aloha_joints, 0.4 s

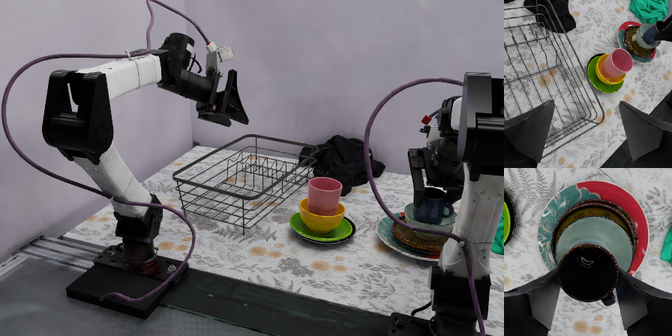R joints 6 77 53 -32 -10 -11, 315 -247 127, 55 23 -80, 36 -93 -2, 64. L joints 1 57 59 -36 40 4, 271 201 273, 64 -64 -43, -55 -77 32, 82. Camera -684 -224 579, 86 35 -38, 37 -93 0
[0.012, 1.000, 1.032, -0.635, 0.706, 0.062, 0.91, 0.108, 1.337, 0.933, -0.551, -0.175, -0.185, 0.71]

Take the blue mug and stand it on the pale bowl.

[0.012, 1.000, 1.032, -0.635, 0.706, 0.062, 0.90, 0.108, 1.367, 0.902, -0.469, -0.148, -0.159, 0.26]
